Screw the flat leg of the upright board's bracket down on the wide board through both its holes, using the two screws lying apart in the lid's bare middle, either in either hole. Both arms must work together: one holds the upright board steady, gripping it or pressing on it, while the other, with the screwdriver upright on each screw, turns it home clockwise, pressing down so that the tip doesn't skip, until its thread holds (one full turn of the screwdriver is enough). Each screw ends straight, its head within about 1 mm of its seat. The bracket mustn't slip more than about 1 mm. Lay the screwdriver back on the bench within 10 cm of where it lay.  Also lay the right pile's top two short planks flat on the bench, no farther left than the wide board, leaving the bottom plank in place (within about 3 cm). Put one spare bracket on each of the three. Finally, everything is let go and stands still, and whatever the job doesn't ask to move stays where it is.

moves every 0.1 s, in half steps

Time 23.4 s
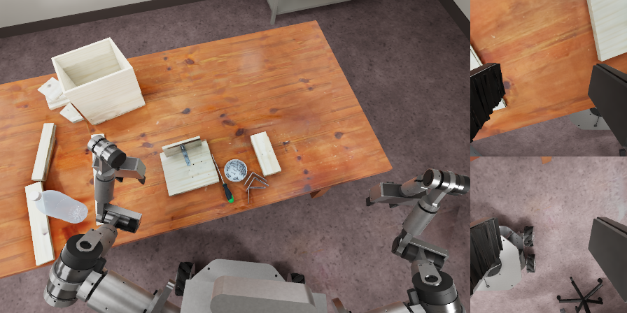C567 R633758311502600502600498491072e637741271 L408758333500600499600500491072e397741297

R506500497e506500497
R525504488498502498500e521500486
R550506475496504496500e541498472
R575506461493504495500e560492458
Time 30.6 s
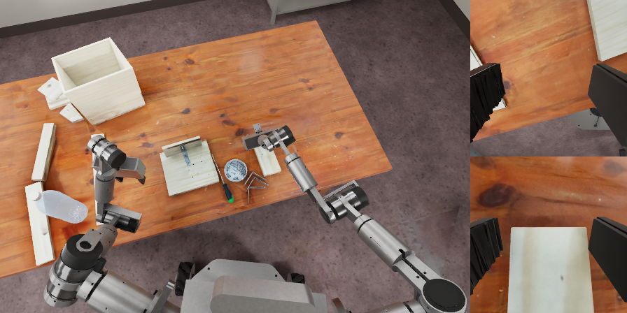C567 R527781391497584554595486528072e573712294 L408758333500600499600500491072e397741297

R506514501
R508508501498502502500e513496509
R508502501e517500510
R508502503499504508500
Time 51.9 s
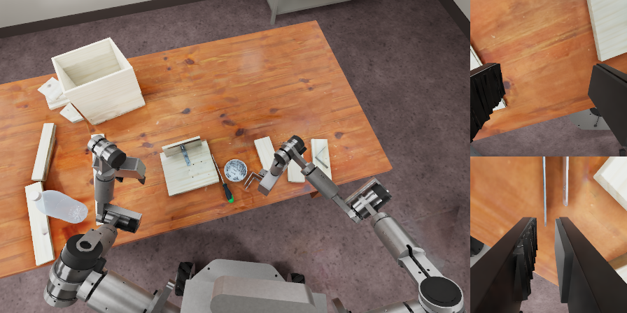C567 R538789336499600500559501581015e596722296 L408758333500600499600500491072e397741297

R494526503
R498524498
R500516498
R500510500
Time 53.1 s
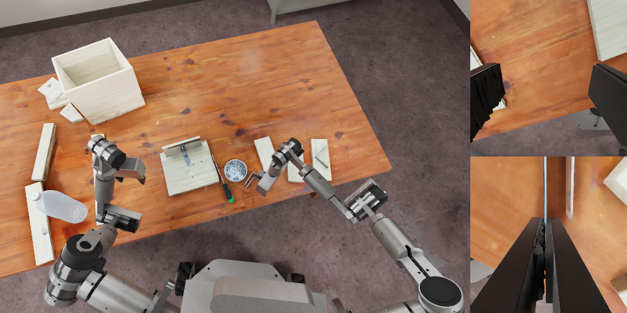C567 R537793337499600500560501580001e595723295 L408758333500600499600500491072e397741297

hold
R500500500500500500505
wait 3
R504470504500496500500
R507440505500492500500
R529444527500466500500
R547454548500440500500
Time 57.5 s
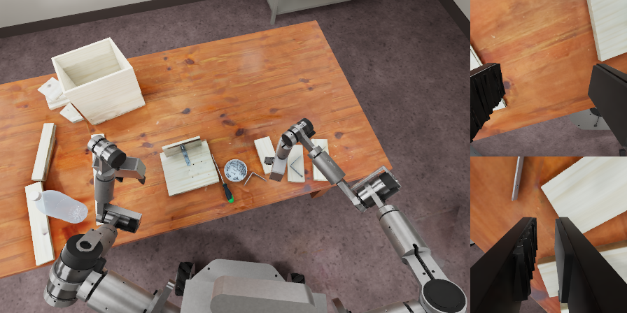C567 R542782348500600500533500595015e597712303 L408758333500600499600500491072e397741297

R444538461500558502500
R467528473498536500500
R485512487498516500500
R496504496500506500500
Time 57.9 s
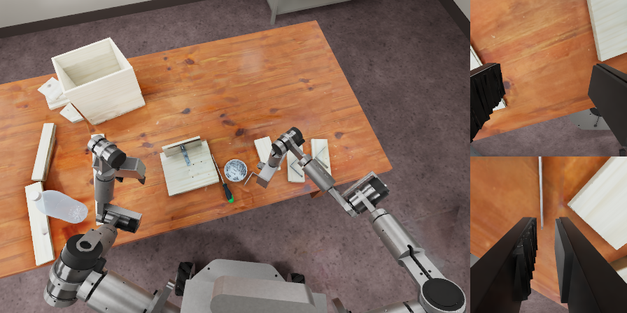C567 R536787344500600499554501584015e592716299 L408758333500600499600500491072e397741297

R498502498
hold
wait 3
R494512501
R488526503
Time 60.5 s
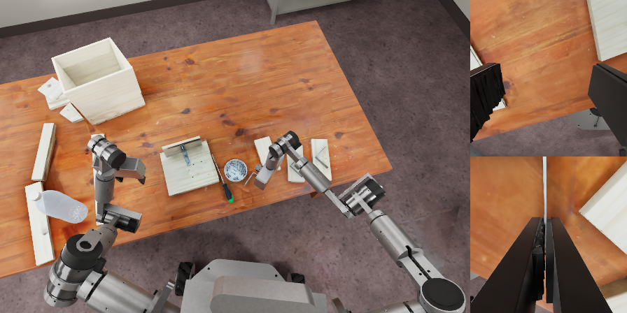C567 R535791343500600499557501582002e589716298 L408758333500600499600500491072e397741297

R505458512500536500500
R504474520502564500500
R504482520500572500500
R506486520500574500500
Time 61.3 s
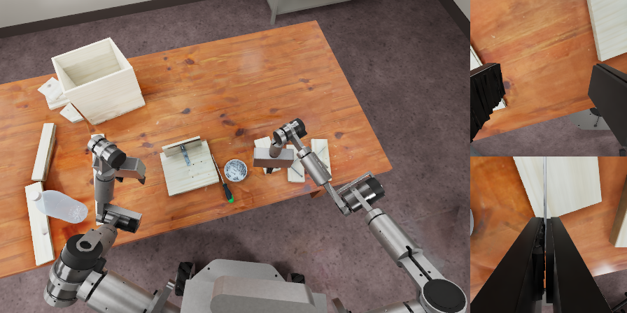C567 R538783352500600499599500489002e585712300 L408758333500600499600500491072e397741297

R506502524500570500500
R506506522500564500500
R501524512500538500500
R500542504500514500500
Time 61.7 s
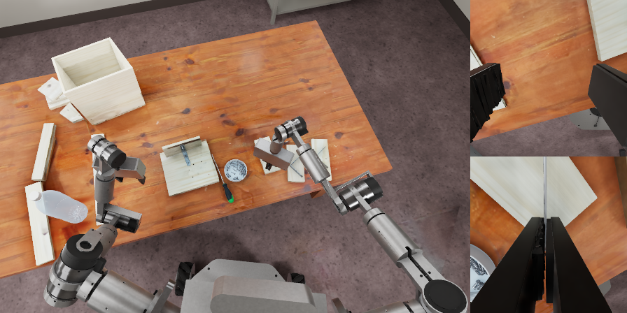C567 R538785356500600499588500453002e582709300 L408758333500600499600500491072e397741297

R500532500
R502522498
R500510500
hold
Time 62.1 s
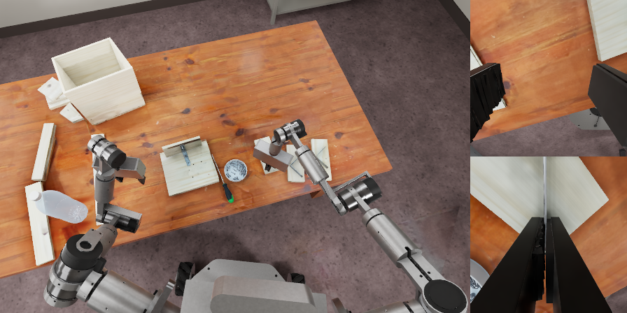C567 R538789356500600500587500451002e581710300 L408758333500600499600500491072e397741297

hold
hold
R500500500500500500514
R500500500500500500513
hold
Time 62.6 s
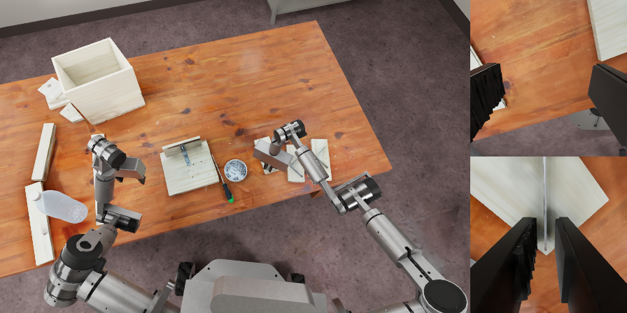C567 R538789356500600500587500451015e581710300 L408758333500600499600500491072e397741297

hold
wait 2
R500486500
R500472500
R498466500
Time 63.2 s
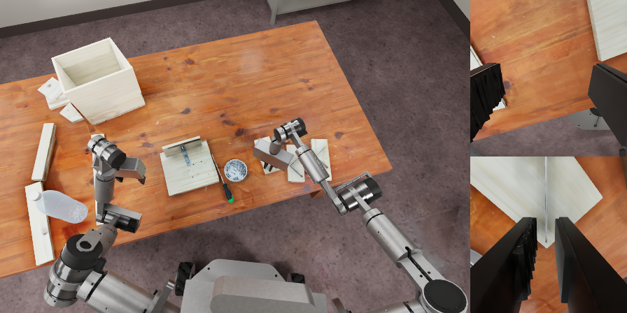C567 R538786356500600500588500452015e581710300 L408758333500600499600500491072e397741297

R498464502
R482472500503520506500
R466478497505540510500
R439486496506562518500
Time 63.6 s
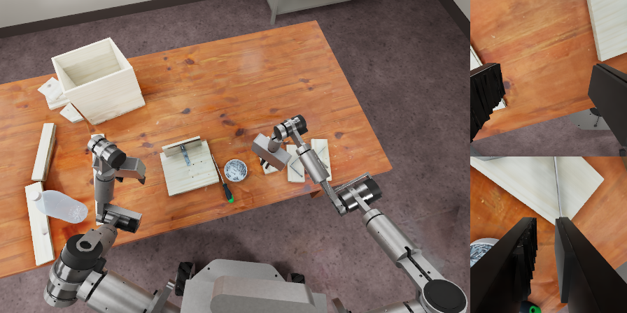C567 R534780356496600503579505439015e582710300 L408758333500600499600500491072e397741297

R419498492504582524500
R414504488499590526500
R410504487497590530500
R410504487493588533500
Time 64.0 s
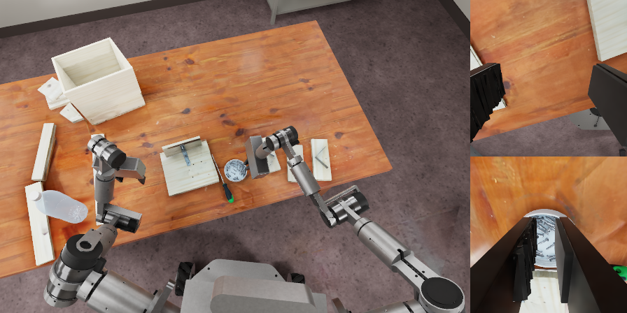C567 R513780354478597512511515402015e574718291 L408758333500600499600500491072e397741297

R410504487489588535500
R420508488487576531500e481518472
R429512489485566530500e488514479
R461516494492536517500
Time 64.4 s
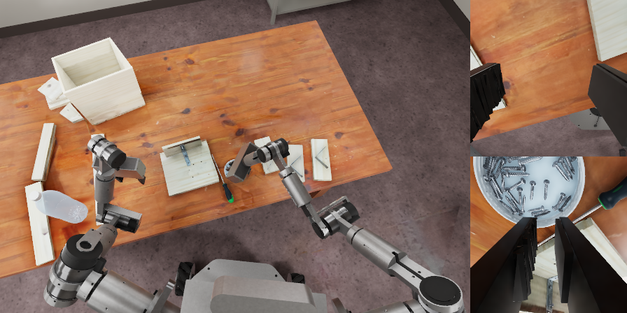C567 R497781352465592519456502410015e570722284 L408758333500600499600500491072e397741297

R489524493497510506500
R498518498
R498512498e513498511
R498506500e513498511
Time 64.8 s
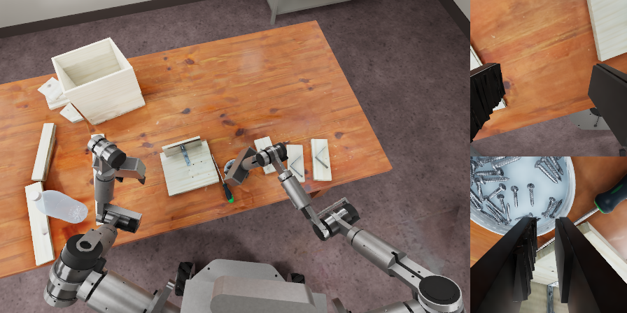C567 R496786351464591518453499412015e570723284 L408758333500600499600500491072e397741297

hold
hold
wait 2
R500504504500506500495
R501510510500510500495
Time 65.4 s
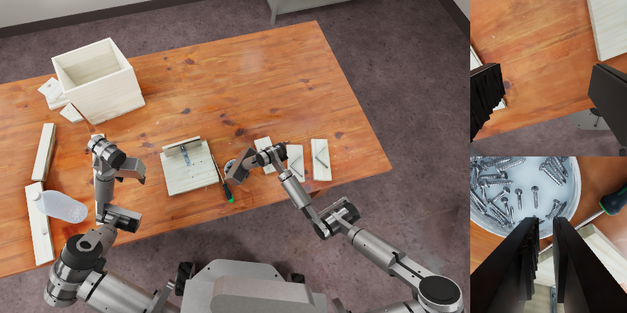C567 R497787352465591520450499413011e571723284 L408758333500600499600500491072e397741297

R501514508
R502514504
R502510502
R502506502
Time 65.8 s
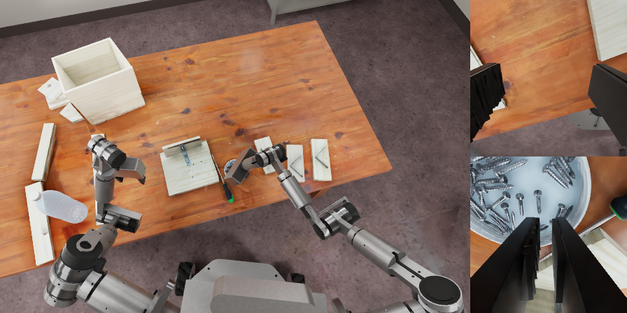C567 R497789353465591520448499414010e571723284 L408758333500600499600500491072e397741297

R502504502e509498509
Re509498509
hold
hold
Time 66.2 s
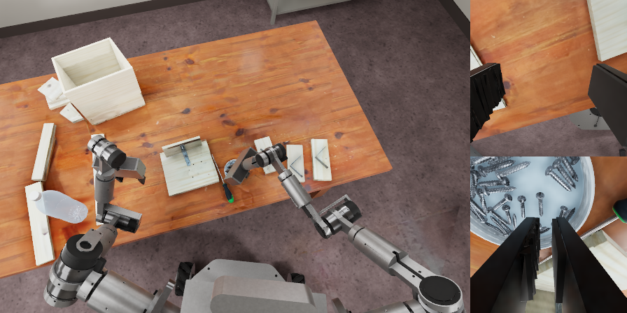C567 R497789353465591520449499414010e572723285 L408758333500600499600500491072e397741297

hold
R500502500
R500506502
R502508502
R502508502
R500506500
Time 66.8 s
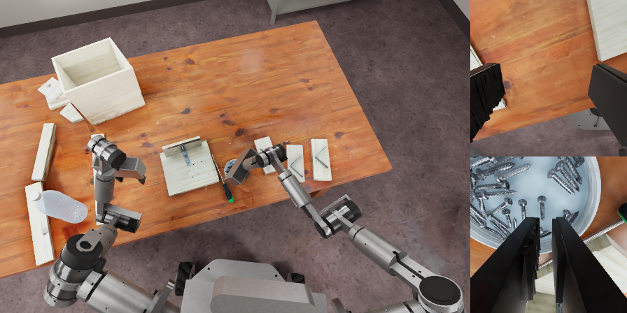C567 R497791353465591520448499414010e572723285 L408758333500600499600500491072e397741297

hold
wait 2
R500504500
R502510500
R502510500
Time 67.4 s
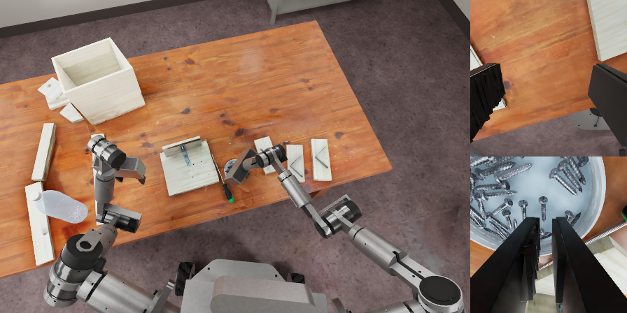C567 R497791354465591521448500414010e572723285 L408758333500600499600500491072e397741297

R500508500
R500504500
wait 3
R500500498
hold
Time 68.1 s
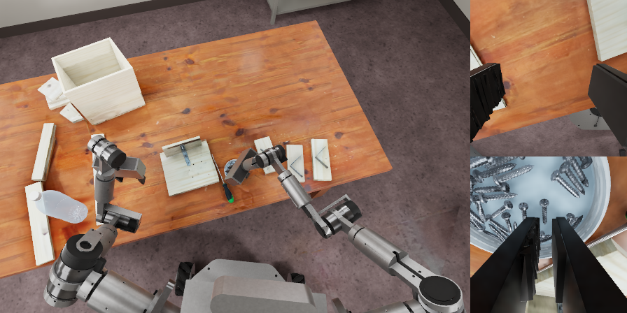C567 R497792354465591521448500414010e572723285 L408758333500600499600500491072e397741297

R500502498
R500502496
hold
hold
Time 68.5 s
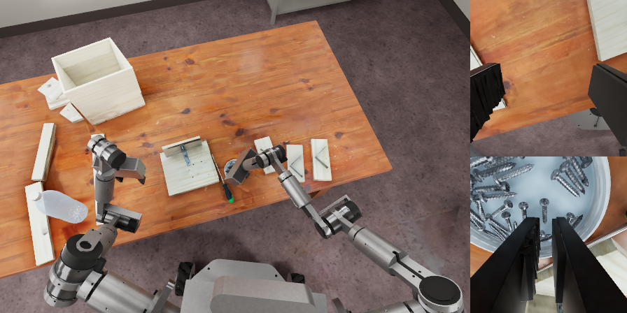C567 R497792354465591521448500414010e572723285 L408758333500600499600500491072e397741297

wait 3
R500502498
R500504498
R500504498
hold
hold
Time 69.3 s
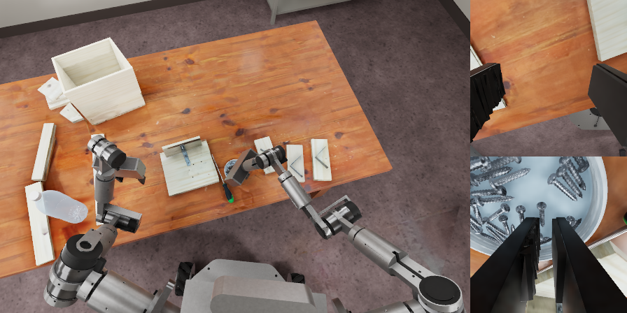C567 R497793353465591521449500414010e572723285 L408758333500600499600500491072e397741297

hold
hold
R500500500500500500495
R500500500500500500495
hold
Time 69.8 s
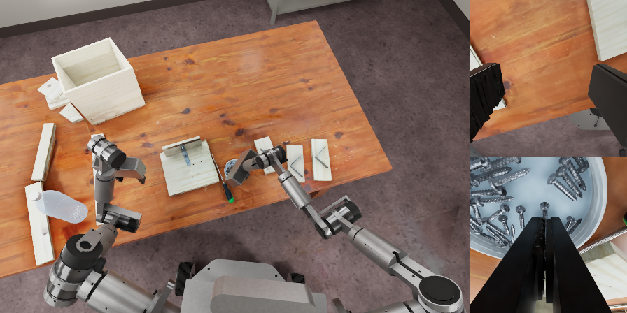C567 R497793353465591521449500414002e572723285 L408758333500600499600500491072e397741297

hold
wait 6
R500492498502494500500
R500482500504488498500
R500484500512462495500
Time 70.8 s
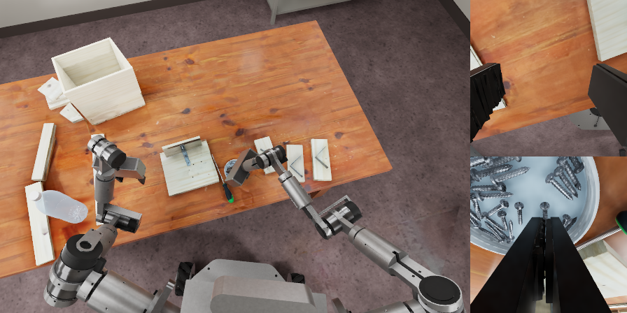C567 R497792352464591520457503410001e573723285 L408758333500600499600500491072e397741297

R500486502522438494500
R500486502524432494500 Le480496500
R502486502525430494500e531490527 Le476494498
R500484502528430495500e533490525
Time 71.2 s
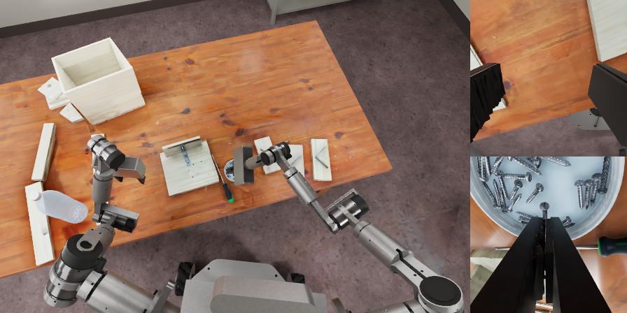C567 R497789352458589516510522403001e578723289 L408758333500600499600500491072e396741297

R504488502527432493500
R502488502528432495500 L548502513499470488460
R500488502530432497500 L595504527498440476460
R500488502530432497500 L610502532495436472474e573504511
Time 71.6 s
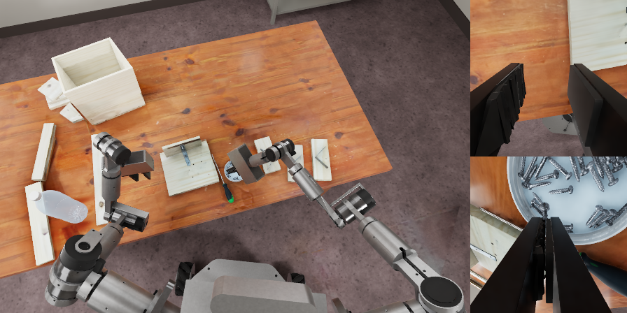C567 R497786352453587512558541430001e583721293 L420759337511599500597490521031e406742298

R500488502532430497500 L611502529493436473485e569502505
R498486504536428499500 L607502530487436473494
R498486502536428501500 L609502528485438471500
R496486502538426502500 L609500530483438471500
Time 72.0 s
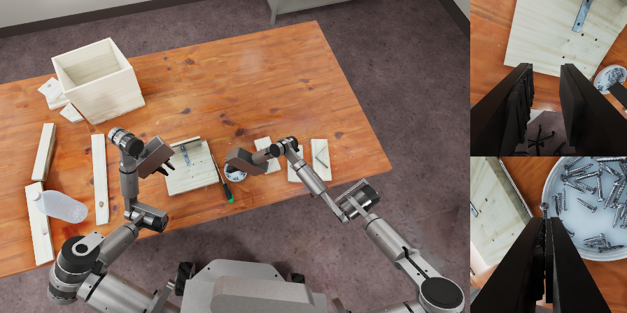C567 R496783352447585507583553486001e586719295 L444759343531595501571476567022e422742298

R496488504542424502500 L611502529477440470500
R494486505544424502500 L607500530475440470500e553494491
R492486505545424504500 L607500530473440470500e543496488
R493486507549424505500 L601502528469446473500
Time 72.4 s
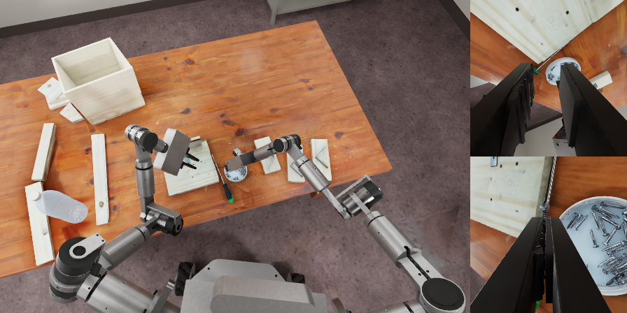C567 R495780353441581503569548554001e586716298 L467760350550587502527482594022e436741295

R495486507549424507500 L601502526469450473500
R494486505549426507500 L583506522474460478500
R494486505551428507500 L566512518480470482500e501506490
R492486505555426509500 L543518510487482489500e479514490
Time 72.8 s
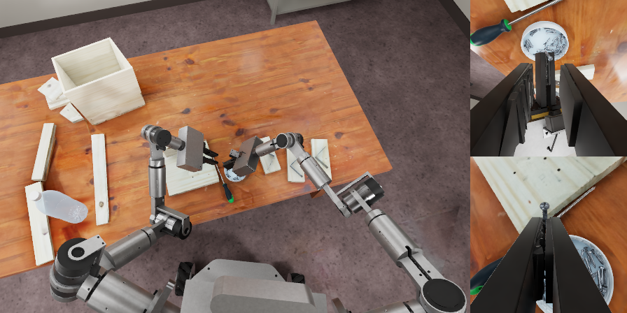C567 R494777354436577499520518596001e586714299 L484762354562579503499497600022e443740292

R492486505555428511500 L525526506493492495500
R496492502529462507500 L513524505496494496500
R498496502504494502500 L508522499
L504514502e460514500
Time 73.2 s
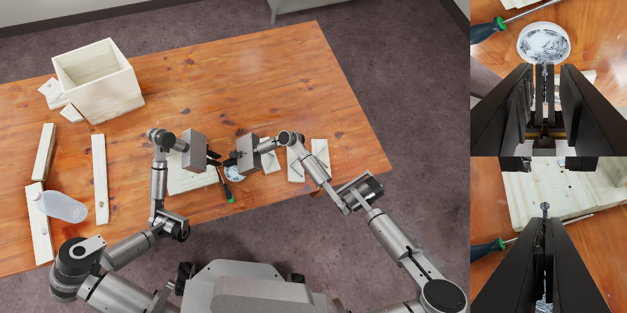C567 R493776355433574497496500600001e585712300 L487767355563578503496500600022e441742291

L502508502e452514505
L500504498
hold
hold
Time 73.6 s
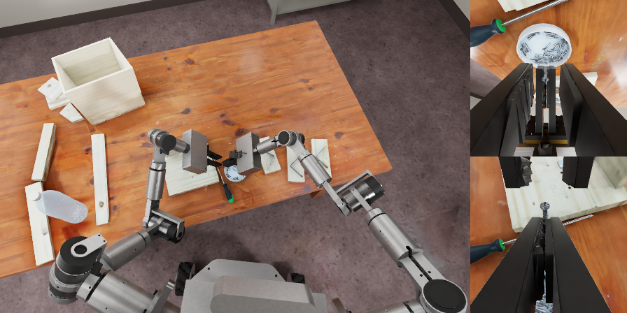C567 R493776355433574497496500600001e585712300 L487769355562578503496500600022e436743291

hold
L504506500500500498491
L506514499500500500491
L506514499
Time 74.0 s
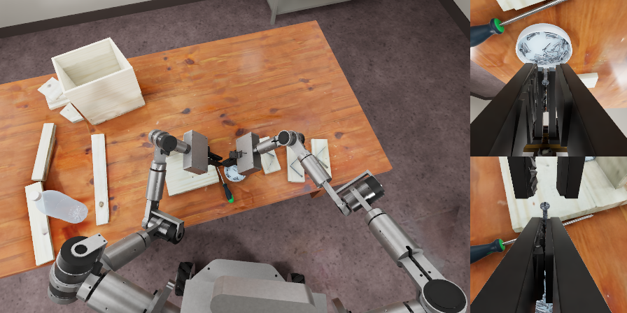C567 R493776355433574497496500600001e585712300 L488770355563578503496500600014e435744290

L504508500e464508503
L502506500e456508504
L500510498
L500506500
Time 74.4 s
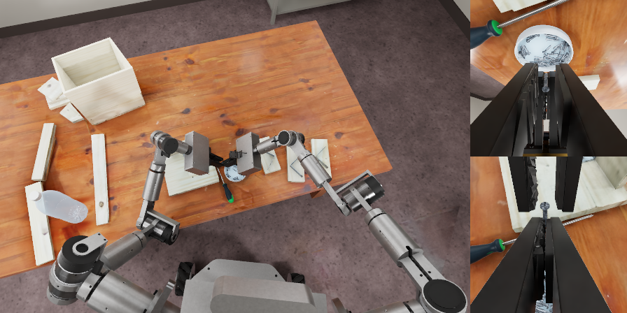C567 R493776355433574497496500600001e585712300 L489772355563578503496500600014e431745291

hold
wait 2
L500500498
L498502498
L498502500500500500495
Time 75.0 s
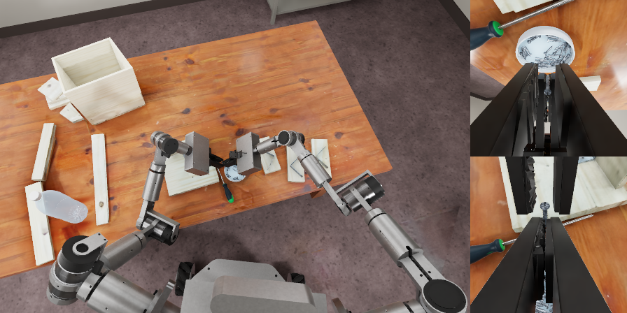C567 R493776355433574497496500600001e585712300 L489772355563578502496500600012e430745290

L500500500500500500495e484502502
L500500500500500500495e484502502
L498502498500500500495
hold
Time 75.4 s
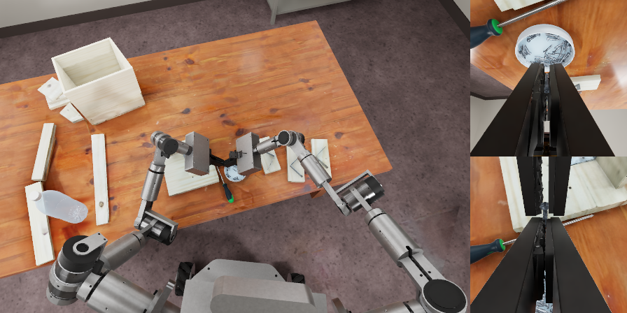C567 R493776355433574497496500600001e585712300 L489772355563578502496500600005e429745291

hold
hold
L500500500500500500508
hold
hold
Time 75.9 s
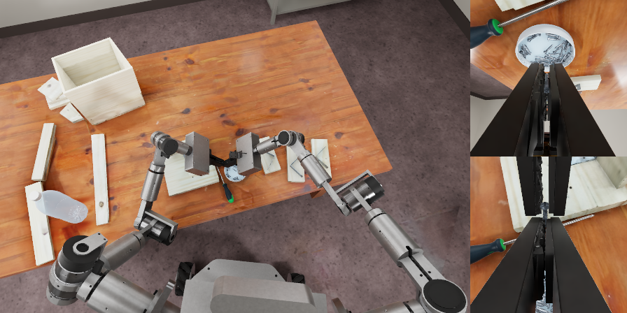C567 R493776355433574497495500600001e585712300 L489772354563578502496500600005e429745291

hold
R500500500500500500513
R500502500500500500513
hold
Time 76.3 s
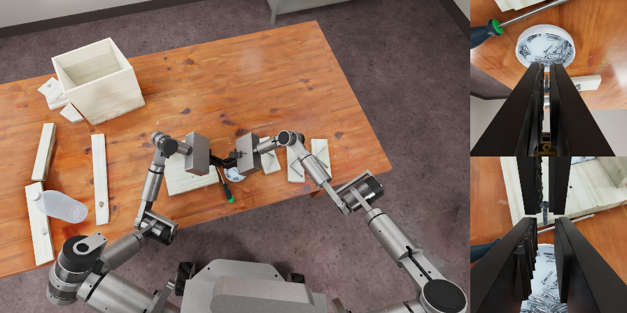C567 R493776355433574497495500600014e585712300 L489772354563578502496500600005e429745291

hold
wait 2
L496486500
L490474501
L469484507499494506500
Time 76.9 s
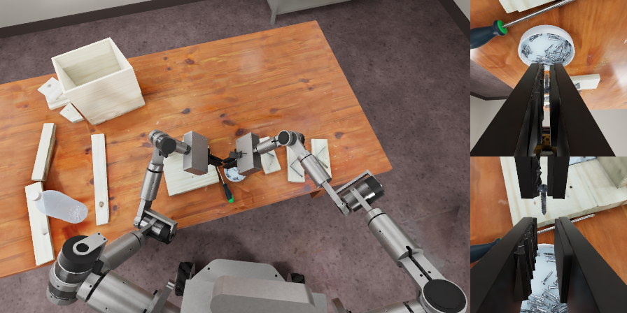C567 R493776355433574497495500600014e585712300 L487770354562579502495501600005e427745292

L451496511497488510500e461498514
L433510515495482515500e451500511
L417524518494478521500
L414524520494478523500
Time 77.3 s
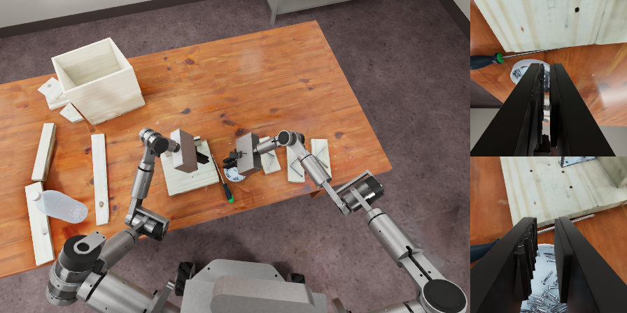C567 R493776355433574497495500600014e585712300 L474772357553585507483503598005e421745294

L414522520496478520500
L422522520498478518500
L427524517498478516500
L449524511499484510500
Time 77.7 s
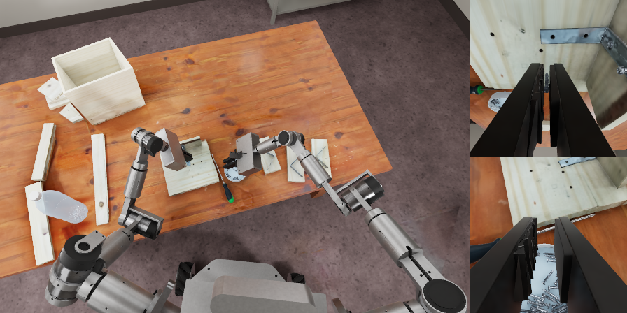C567 R493776355433574497495500600014e585712300 L455777362537592513465501594005e415745294

L468524505501492506500
L484524502
L496526500
L500516500
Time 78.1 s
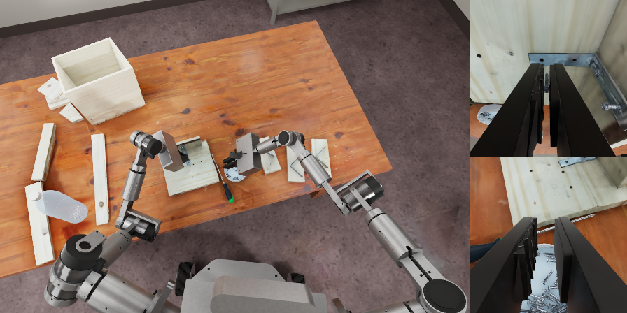C567 R493776355433574497495500600014e585712300 L451782363535593514462500592005e413746292

hold
hold
hold
L501504494
L503510490500500502500
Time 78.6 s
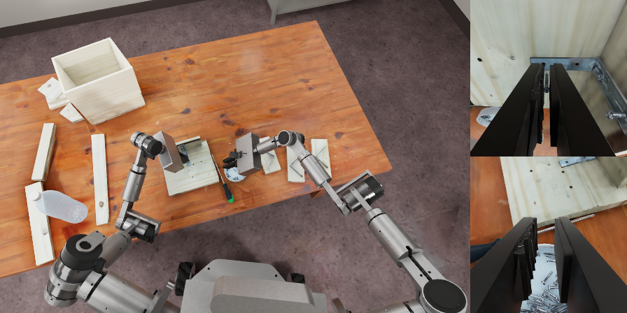C567 R493776355433574497495500600014e585712300 L451783362535593514462501592005e413746291

L503512494
L502510498
L500510498
L500510498
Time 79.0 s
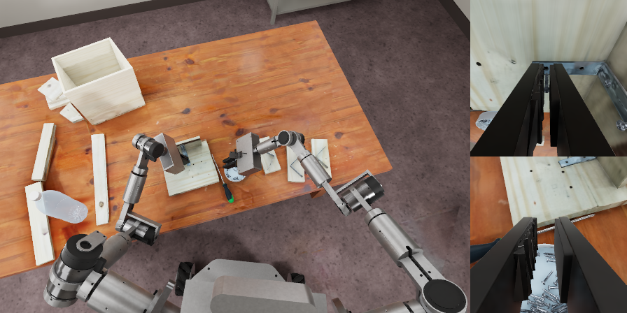C567 R493776355433574497495500600014e585712300 L452785362534593514462500592005e413747290

L500504500
Le490498505
hold
hold
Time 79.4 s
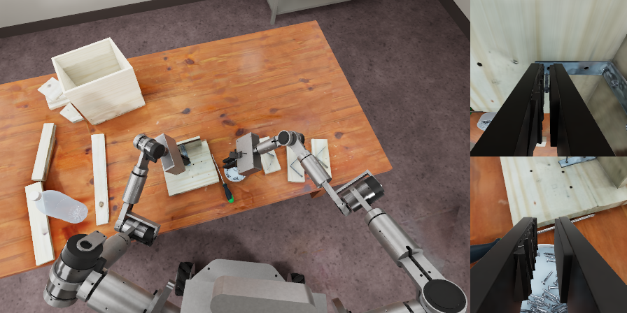C567 R493776355433574497495500600014e585712300 L453785361534593514462500593005e412747289

hold
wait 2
L498502500
L496504500
hold
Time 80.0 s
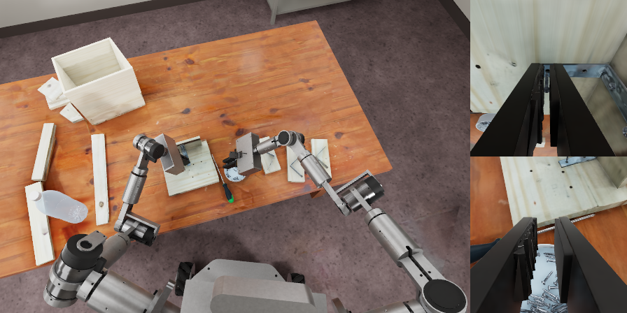C567 R493776355433574497495500600014e585712300 L452786361534593514462500593005e412747289

hold
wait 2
L500504502
L498506502
L498504500
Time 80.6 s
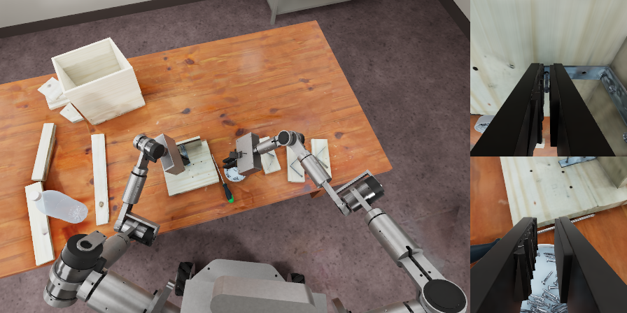C567 R493776355433574497495500600014e585712300 L452787362534593514462500593005e411747289

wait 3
L500502500
L500504500
R502502500473536495500 L500502500498500500514
R504502502447570489500 L500500500498500500507
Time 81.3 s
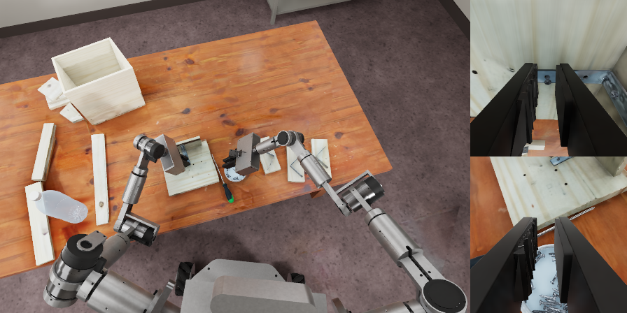C567 R493775355435576498516515598014e585712300 L452787361534593513462501593014e411747289

R506504501445578489500
R504504500447578491500
R506508499447578493500 L496494496
R504504502449580495500 L491484493
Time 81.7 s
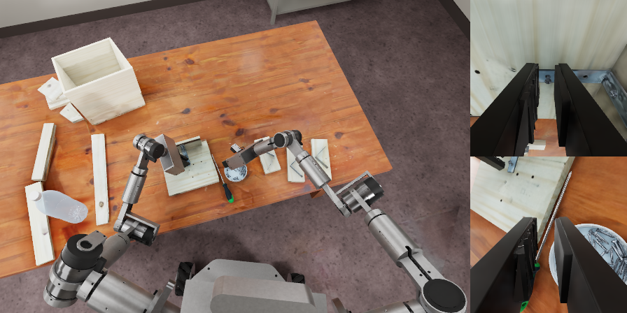C567 R494776356441580504568547556014e585713299 L451786361534593513462501593013e411747289

R504504502451582495500 L487478493
R504504500453582496500 L487478491
R504504500456582498500 L491484493
R504504500456584498500 L496490496
